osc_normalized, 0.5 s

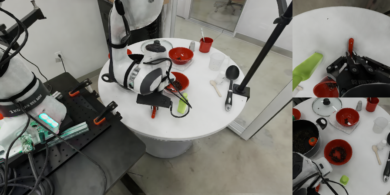R 392 -163 13, 0 1 -100, -52 85 1, 14. Camera 54 -466 614, 45 48 -75, 70 -72 -4

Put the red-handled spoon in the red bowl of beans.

[-0.002, 0.003, 0.000, -0.008, -0.004, -0.008, 0.99]
